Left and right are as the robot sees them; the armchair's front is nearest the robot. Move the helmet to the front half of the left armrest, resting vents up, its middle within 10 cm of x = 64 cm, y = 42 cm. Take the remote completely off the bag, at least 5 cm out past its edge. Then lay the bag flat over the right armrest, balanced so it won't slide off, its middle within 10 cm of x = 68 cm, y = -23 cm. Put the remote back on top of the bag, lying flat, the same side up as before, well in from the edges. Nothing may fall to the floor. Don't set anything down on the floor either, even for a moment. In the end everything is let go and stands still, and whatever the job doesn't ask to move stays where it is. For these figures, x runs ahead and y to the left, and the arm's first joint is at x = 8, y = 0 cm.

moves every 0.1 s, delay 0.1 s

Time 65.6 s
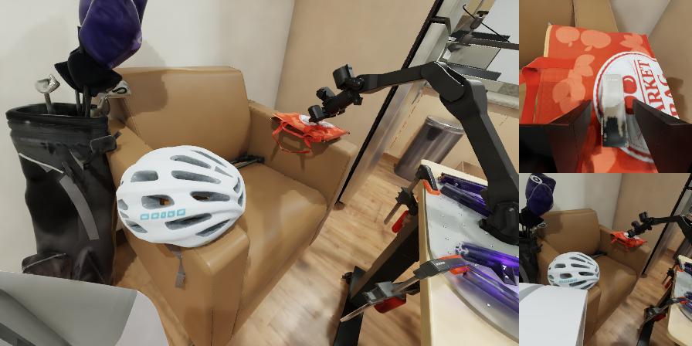C536 R567573462464575555578492563048

R514460477500500500517
R514458475500500501509
R509474485500500500506
R503491495
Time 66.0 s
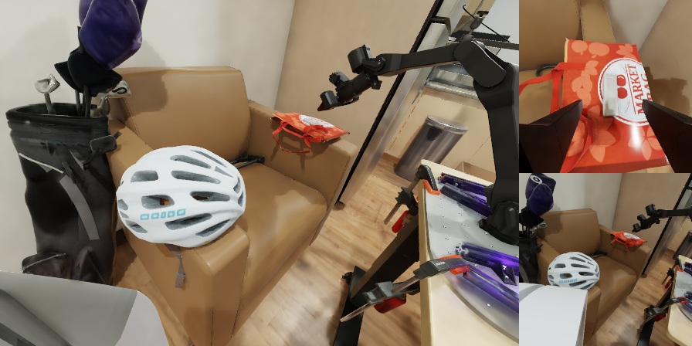C536 R573556453463575555578492563071

hold
hold
hold
hold
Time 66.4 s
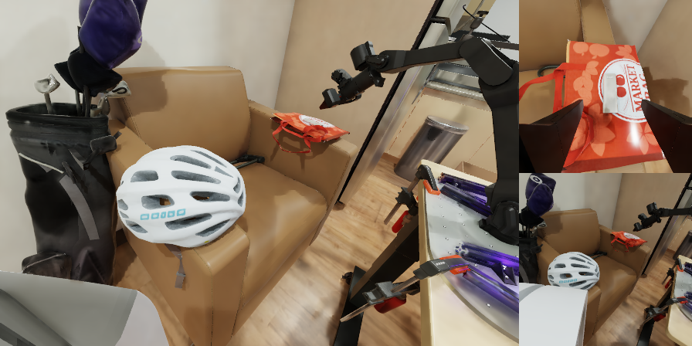C536 R573555452463575555578492563070

hold
hold
hold
hold
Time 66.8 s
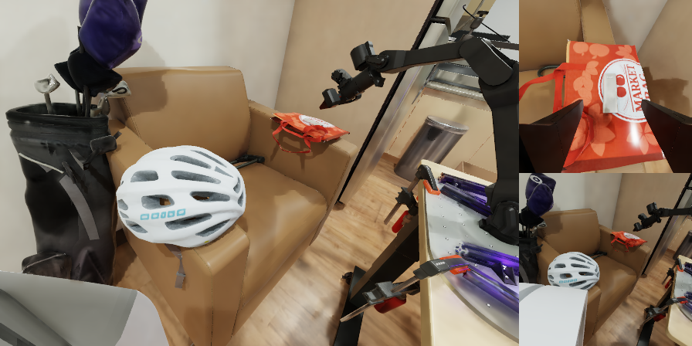C536 R573555452463575555578492563070

hold
hold
hold
hold
